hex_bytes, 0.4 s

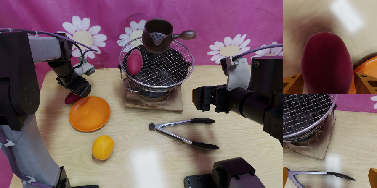R 226 370 285, -14 65 75, 98 0 18, 92. L -220 554 407, 8 99 13, 86 0 -51, 56. Camera 585, 4 81 59, 100 -6 0

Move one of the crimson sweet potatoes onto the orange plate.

8008008008008008000008008008008008008008AC
